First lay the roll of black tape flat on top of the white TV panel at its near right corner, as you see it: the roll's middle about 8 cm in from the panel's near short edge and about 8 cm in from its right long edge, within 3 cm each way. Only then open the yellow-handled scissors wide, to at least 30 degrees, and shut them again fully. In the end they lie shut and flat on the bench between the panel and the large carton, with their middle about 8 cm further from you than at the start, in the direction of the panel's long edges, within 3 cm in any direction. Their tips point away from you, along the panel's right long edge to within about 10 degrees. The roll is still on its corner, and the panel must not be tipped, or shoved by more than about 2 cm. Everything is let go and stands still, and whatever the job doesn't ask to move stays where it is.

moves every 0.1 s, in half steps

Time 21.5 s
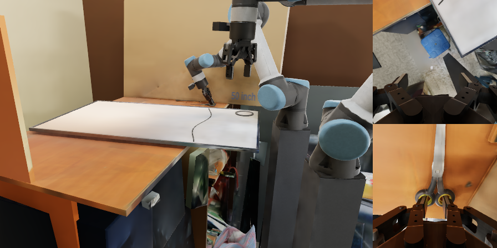C518 R545603678547588495517496598027 L546533466497600500571502570085

R499422502
R499408502
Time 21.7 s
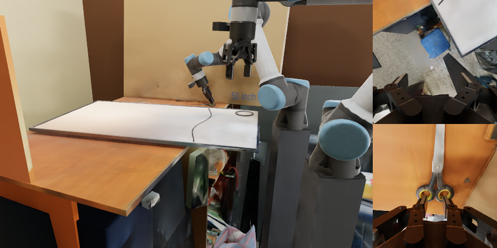C518 R545599678547588495517497598027 L546533466497600500571502570085

R499400502
R499414502
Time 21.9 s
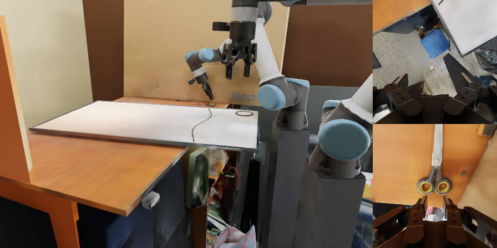C518 R545594678548588495517497598027 L546533466497600500571502570085

R499426502
R499448502
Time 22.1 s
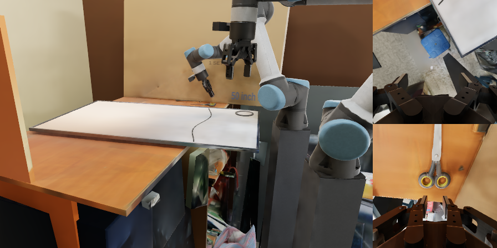C518 R545589678548588495517497598027 L546533466497600500571502570085

R499464502
R499478502
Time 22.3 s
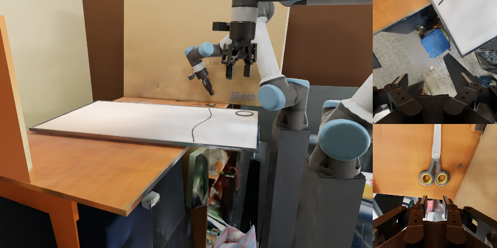C518 R545587678548588495517497598027 L546533466497600500571502570085

R499484502
R501490503
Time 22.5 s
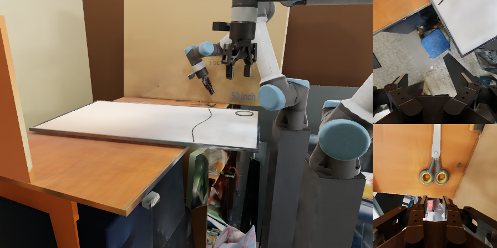C518 R545586678547588495517496598027 L546533466497600500571502570085

R501494503
hold
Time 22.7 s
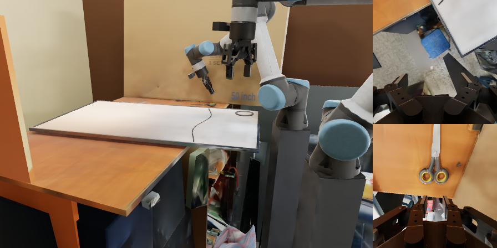C518 R545586678547588495517496598027 L546533466497600500571502570085

hold
hold
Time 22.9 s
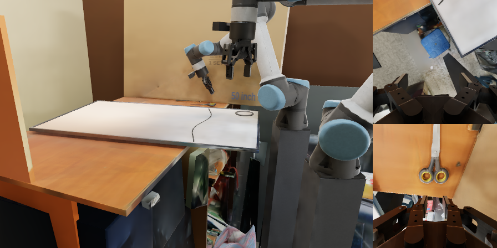C518 R545585678547588495517496598027 L546533466497600500571502570085

hold
hold
